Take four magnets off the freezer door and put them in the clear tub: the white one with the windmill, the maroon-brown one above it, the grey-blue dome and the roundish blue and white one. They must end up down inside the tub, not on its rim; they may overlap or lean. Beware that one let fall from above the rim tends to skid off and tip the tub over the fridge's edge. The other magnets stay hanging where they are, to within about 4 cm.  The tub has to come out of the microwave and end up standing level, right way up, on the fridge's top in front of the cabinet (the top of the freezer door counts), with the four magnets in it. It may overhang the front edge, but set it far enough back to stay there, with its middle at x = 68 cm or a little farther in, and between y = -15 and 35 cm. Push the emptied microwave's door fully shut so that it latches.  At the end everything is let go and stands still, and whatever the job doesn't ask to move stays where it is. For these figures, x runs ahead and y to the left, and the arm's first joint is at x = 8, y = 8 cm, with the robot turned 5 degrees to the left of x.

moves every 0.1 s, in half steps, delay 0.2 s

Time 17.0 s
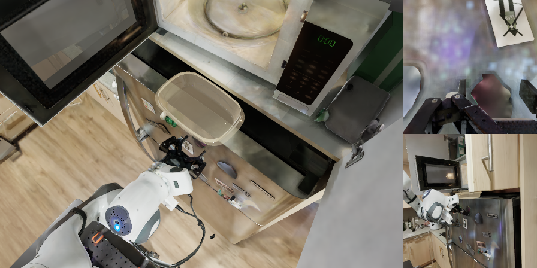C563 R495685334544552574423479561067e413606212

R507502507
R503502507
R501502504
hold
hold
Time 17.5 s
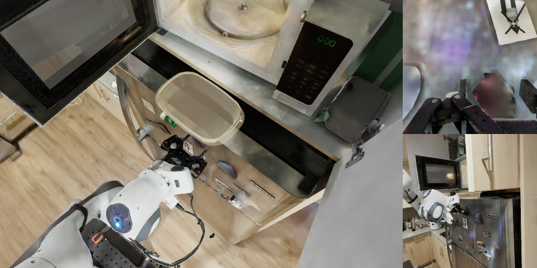C563 R496685335545551573425478562067e413605214

R501498496
R501500496
hold
hold
hold
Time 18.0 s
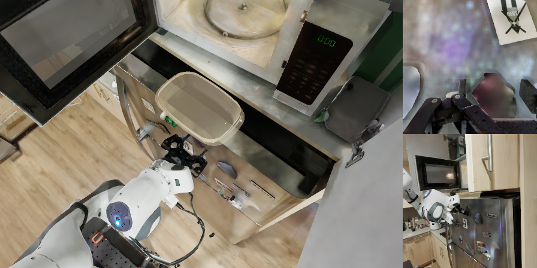C563 R496685336545552573425478563067e413605215

hold
R498500498500498500468
R498500498500498500468
R498500498500498500471
R498500498500498500481
R500500498500500500486
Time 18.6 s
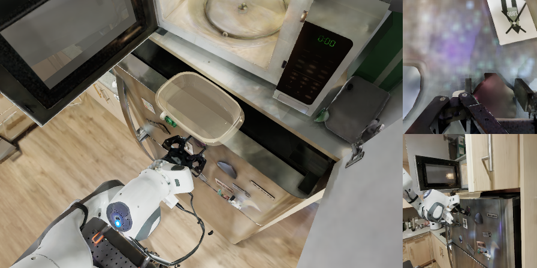C563 R496685336545551573425478562053e413605215

R498498502500498500486
R495498503500498500486
R495498503
hold
hold
